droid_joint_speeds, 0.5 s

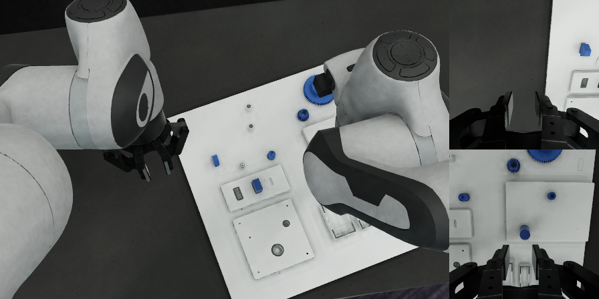R joints 9 -4 -6 -153 -2 150 -50, 418 -222 125, 1 -1 -100, 19 -98 1, 26. L joints 3 11 -20 -129 -5 123 -69, 437 87 137, -31 -5 -95, 17 -99 0, 26. Camera 157 26 1007, 31 -6 -95, -18 -98 0

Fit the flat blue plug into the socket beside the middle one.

[0.11, 0.14, 0.12, 0.11, 0.03, 0.04, 0.22, 0.70, 0.08, -0.20, 0.10, -0.19, 0.04, 0.13, 0.17, 0.69]
